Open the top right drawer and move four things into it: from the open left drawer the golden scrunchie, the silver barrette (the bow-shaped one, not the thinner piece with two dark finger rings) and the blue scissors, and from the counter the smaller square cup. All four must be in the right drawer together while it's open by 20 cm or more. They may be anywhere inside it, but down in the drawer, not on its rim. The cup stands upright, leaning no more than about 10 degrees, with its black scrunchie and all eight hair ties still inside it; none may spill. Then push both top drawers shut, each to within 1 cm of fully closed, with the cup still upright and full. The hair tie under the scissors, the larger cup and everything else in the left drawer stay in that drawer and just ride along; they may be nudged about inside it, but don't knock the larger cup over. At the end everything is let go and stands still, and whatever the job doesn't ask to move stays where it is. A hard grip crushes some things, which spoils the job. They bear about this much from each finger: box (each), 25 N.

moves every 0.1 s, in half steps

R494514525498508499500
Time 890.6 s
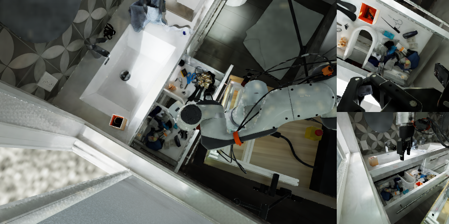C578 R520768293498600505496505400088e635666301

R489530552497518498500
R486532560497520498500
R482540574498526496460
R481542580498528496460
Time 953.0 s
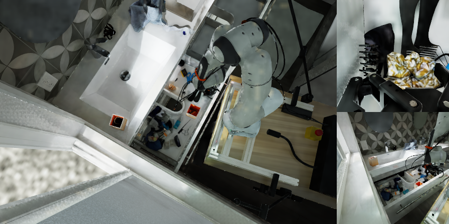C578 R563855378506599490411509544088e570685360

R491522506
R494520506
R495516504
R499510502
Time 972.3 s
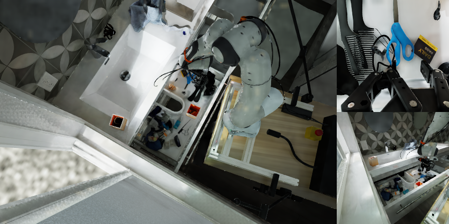C578 R542850399492599488415499553048e569685360

R499496497
R500496496
R502496497
R502496497
R502496497
R502496497
R502496497
R502496497
R502496497
R502496497
R502496497
R502496497
R501496498
R501496498
hold
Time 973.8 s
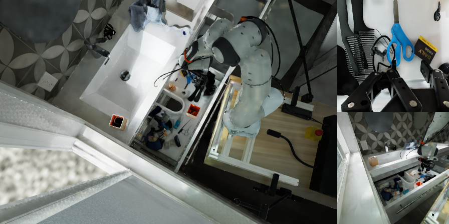C578 R542850399492599489415499553048e569685360

hold
hold
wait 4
R494518494
R491532487500502500500
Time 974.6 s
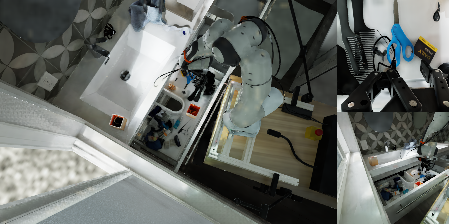C578 R541849399492599489415499553048e569685360

R486540484
R489550488
R493552493
R493546500
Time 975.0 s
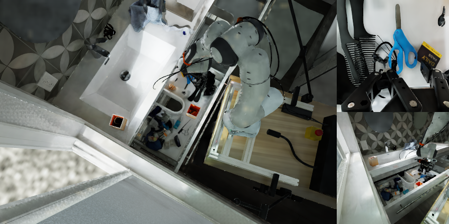C578 R541853396492599489416499554048e567687361

R491542506
R489540510
R488536511
R488536511
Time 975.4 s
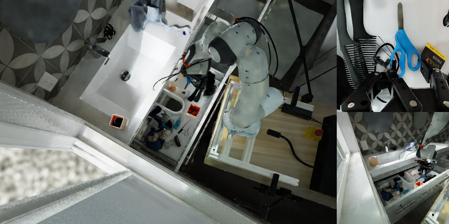C578 R541856395493599489416500554048e566690363

R488538511
R488536511
R488532511
R490526513
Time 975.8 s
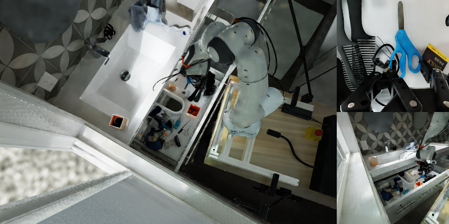C578 R541858395493599489416500554048e566692364

R490522513
R490520513
R492518509
R496514507
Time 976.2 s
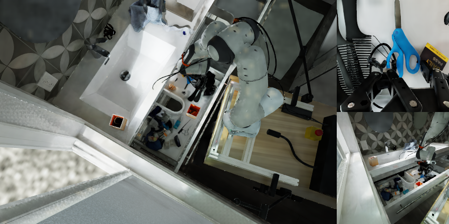C578 R540860397492599489416499554048e566693366

R496510502
R497504501
hold
hold
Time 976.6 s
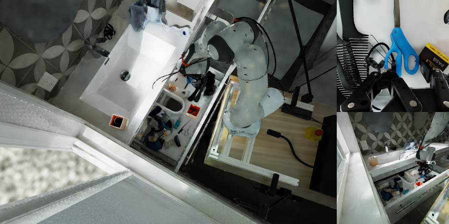C578 R540861397491599489416499554048e566694367

hold
R499500497499500497460
R499500497499500497460
R500500496499500497460
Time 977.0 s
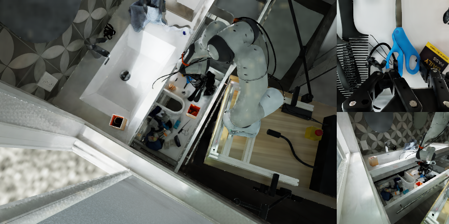C578 R540861397491599489416499554042e566694367

R502500497499500497460
R502500497499502497460
R502500497499502497460
R502500497
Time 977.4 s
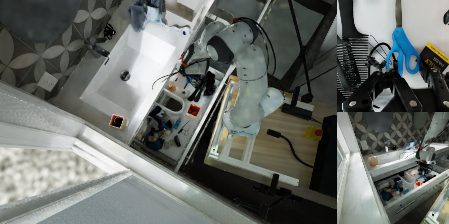C578 R539861397492599489415499553042e566694366

R502500497
R502500497
R504500498
R509476494
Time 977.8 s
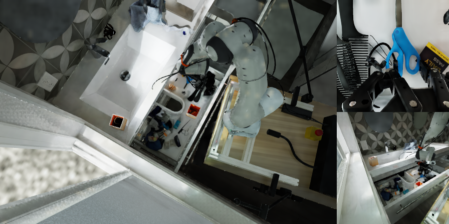C578 R539861397492599489416499554042e565694366

R515454491
R520432487
R525412483
R521418482
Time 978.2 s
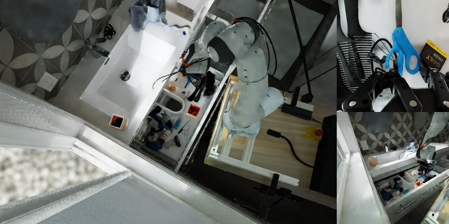C578 R541858397493599489416500554042e566692364

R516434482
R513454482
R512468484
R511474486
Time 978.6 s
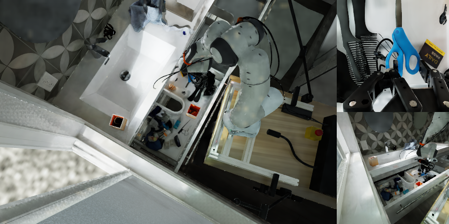C578 R542852396492599489416500554042e568686360

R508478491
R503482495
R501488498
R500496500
